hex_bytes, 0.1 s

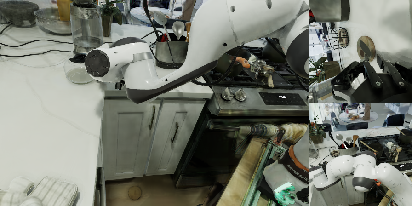R -67 407 679, 13 55 83, -7 84 -54, 29. Camera 445, 9 63 77, 99 -15 0

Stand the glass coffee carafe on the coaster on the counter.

80073A73C7FA7F67FBA45
